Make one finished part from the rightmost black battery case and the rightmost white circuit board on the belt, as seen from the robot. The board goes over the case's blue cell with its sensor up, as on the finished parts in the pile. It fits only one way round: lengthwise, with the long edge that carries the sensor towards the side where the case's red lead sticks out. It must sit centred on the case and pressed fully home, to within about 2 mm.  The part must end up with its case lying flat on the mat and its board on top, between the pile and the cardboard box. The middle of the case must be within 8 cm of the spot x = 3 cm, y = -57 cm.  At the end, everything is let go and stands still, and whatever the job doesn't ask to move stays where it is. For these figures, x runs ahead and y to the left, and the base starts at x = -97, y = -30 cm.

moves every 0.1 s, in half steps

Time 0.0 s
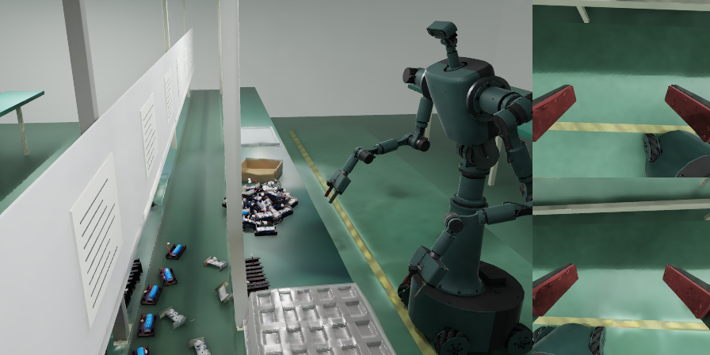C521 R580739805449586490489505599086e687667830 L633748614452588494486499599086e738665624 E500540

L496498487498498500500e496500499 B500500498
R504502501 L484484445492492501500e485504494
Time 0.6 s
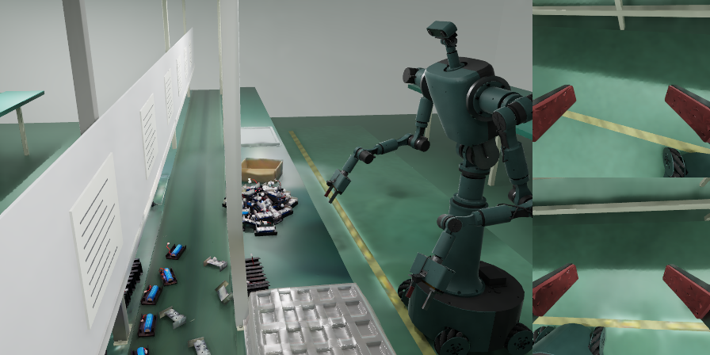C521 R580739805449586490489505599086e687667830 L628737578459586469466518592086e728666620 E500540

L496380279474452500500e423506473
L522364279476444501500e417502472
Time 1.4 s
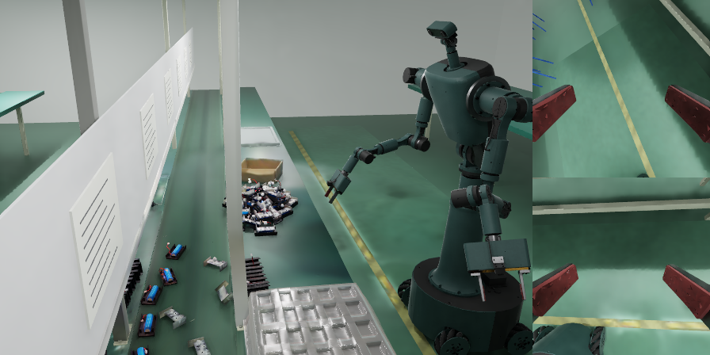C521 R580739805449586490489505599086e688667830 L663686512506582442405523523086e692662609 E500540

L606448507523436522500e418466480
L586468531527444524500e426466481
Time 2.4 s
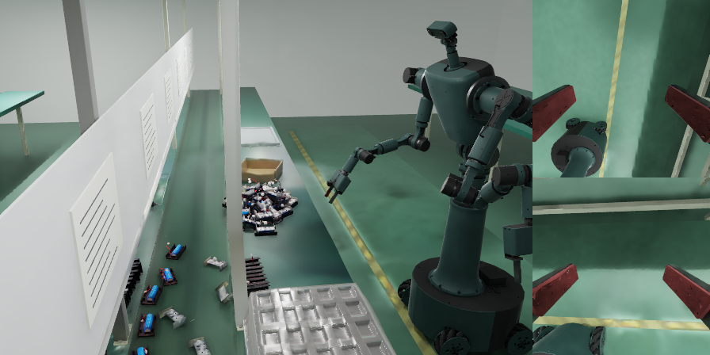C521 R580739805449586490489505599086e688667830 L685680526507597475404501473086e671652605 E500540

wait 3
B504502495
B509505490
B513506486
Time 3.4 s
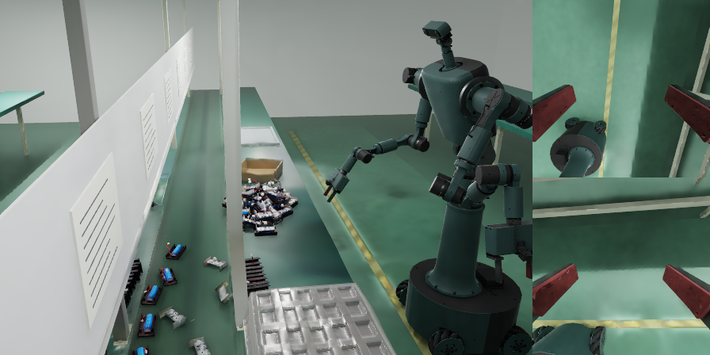C521 R578739809449586493493505600086e687667829 L671680526506597475403500477086e661652605 E500540

B517508482
B517509482
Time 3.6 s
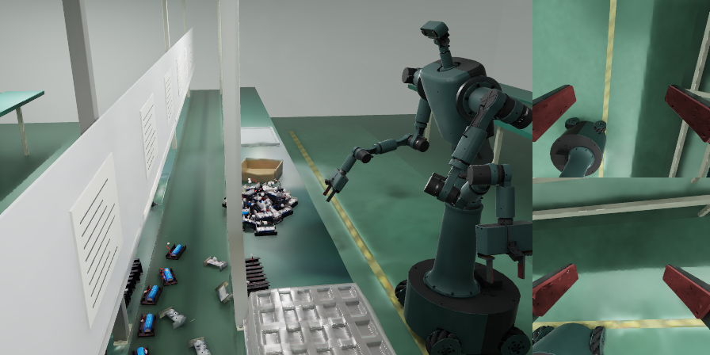C521 R578739810449586493495505600086e687667829 L665680526506597475402500479086e656652605 E500540

B517509481
B516509481
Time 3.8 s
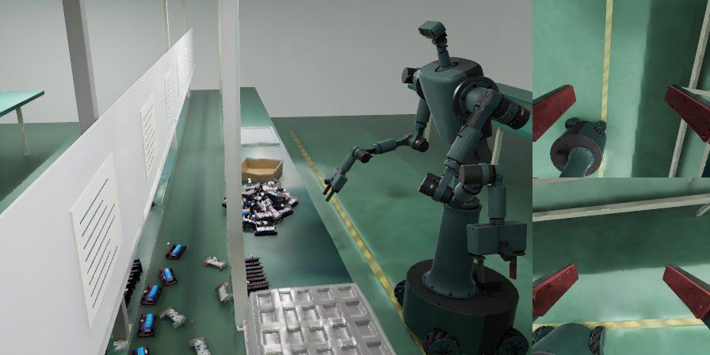C521 R577739812449586494497505600086e687667828 L659680526505597475402500481086e652652605 E500540

B516508481
B516508482
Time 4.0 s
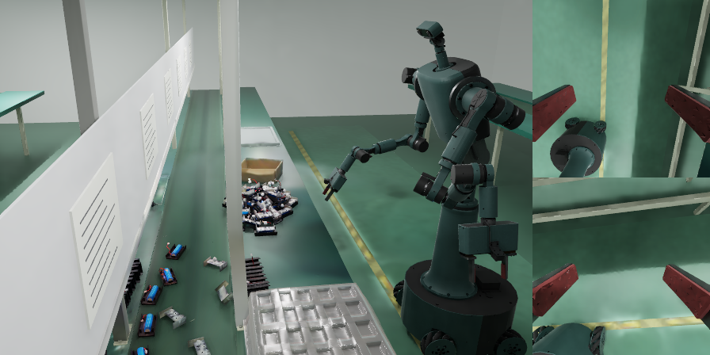C521 R577739814449586495499505600086e686667828 L653680526505597475401500483086e648652605 E500540

B517508482
B517508482
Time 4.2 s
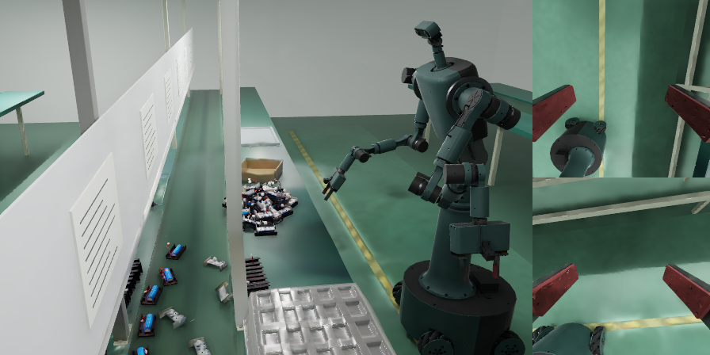C521 R576739815449586496501505600086e686667827 L647680526504597474401500485086e643652605 E500540

B517508482
B517508482
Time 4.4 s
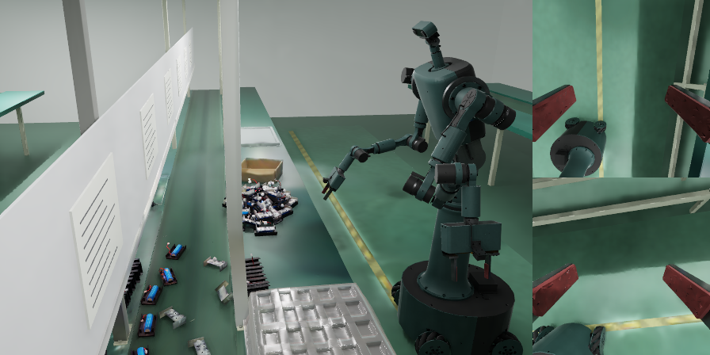C521 R576739817448586497502505600086e686667827 L641680526504597474401500486086e639652606 E500540

B516509482
B516509482
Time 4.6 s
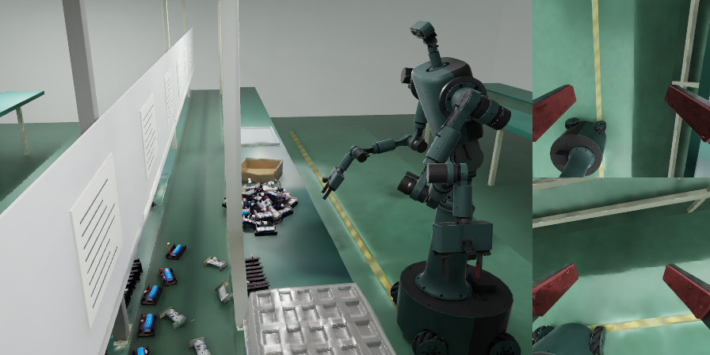C521 R575739818448586498504505600086e685667826 L636680527503597474401500488086e635652606 E500540

B516509481
B517508481
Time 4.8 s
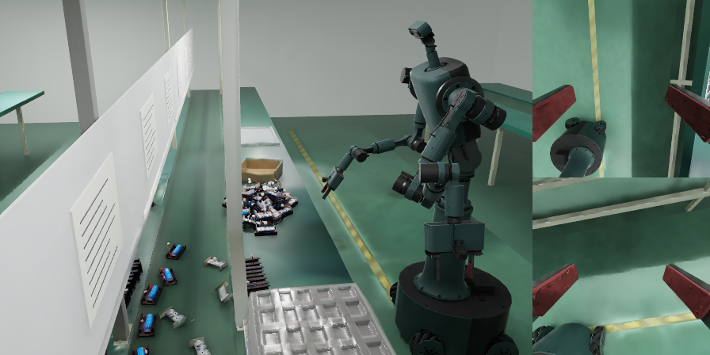C521 R575739820448586499506505600086e685667826 L630680527503597474401500490086e630652607 E500540

B517508482
B517508482
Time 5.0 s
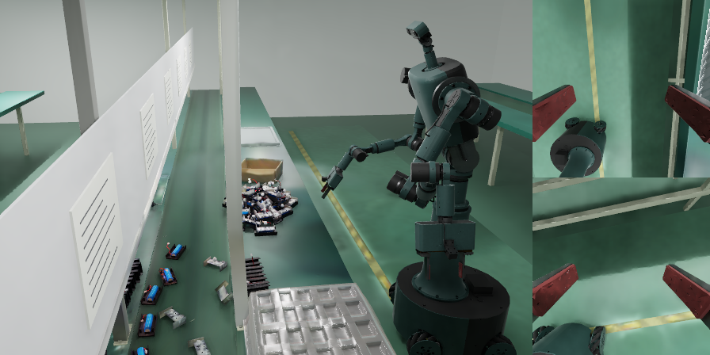C521 R574739822448586500508505600086e685667825 L624680528502597474400500492086e626652607 E500540

B517508482
B517509482
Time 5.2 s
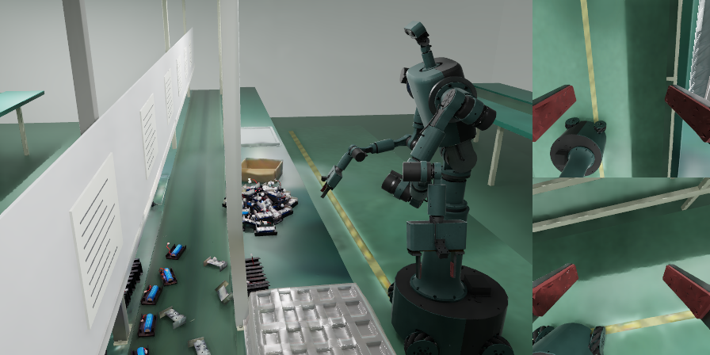C521 R574739823448586501510505599086e684667825 L618680529502597474400500494086e622652608 E500540

B516509481
B516509481
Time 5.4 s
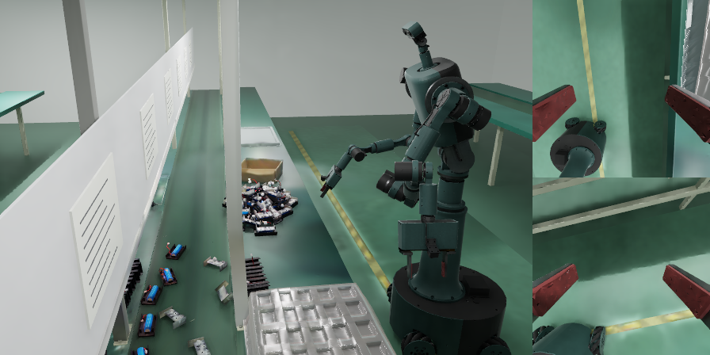C521 R574739825448586502512505599086e684667825 L613680530501597474400500496086e617652609 E500540

B516508482
B517508482
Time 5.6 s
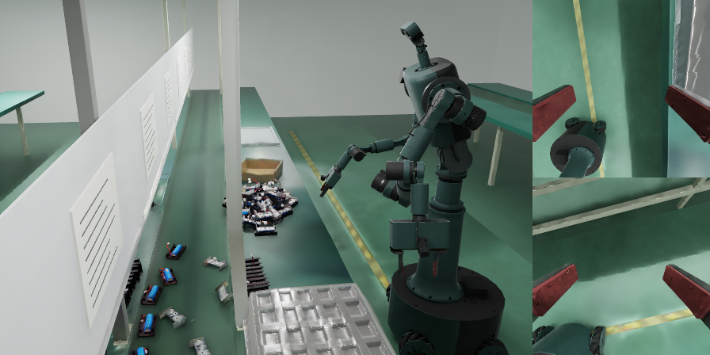C521 R573739826448586503513505599086e684667824 L607680531501597474400500497086e613652610 E500540

B517508482
B517508482
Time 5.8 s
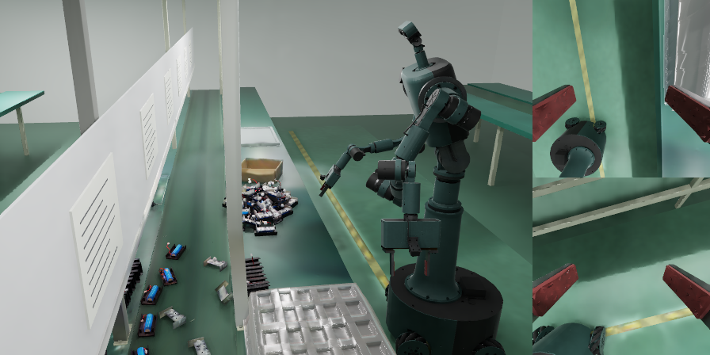C521 R573739828449586504515505599086e683667824 L601680532501597474400500499086e609652611 E500540

B517509481
B516509481
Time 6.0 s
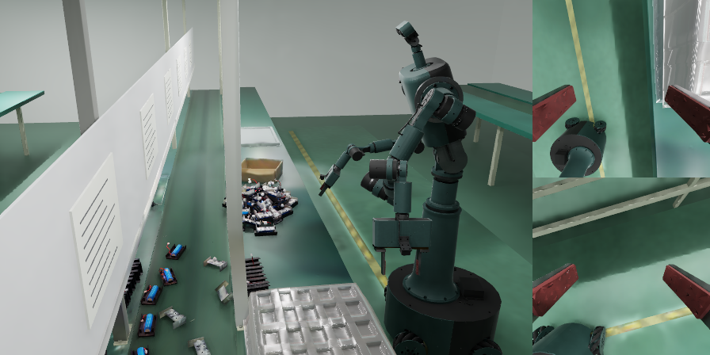C521 R573739830449586505517505598086e683667823 L595680533500597474400500501086e604652612 E500540

B516509481
B516508482
